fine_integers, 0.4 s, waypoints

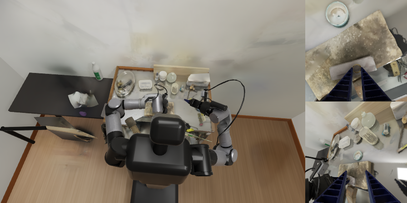R 431 -189 187, 65 57 -50, 15 -74 -66, 41. L 396 -7 53, 32 -14 -94, -39 -92 0, 19. Camera -190 26 1240, 49 3 -87, 8 -100 1
43100,-18933,18696,-22261,1571,-9079,4058,39569,-676,5291,29638,-5933,5322,1947

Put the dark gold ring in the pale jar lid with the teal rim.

43105,-18929,18723,-22263,1585,-9072,4004,39229,-2070,4991,29682,-5936,5198,439
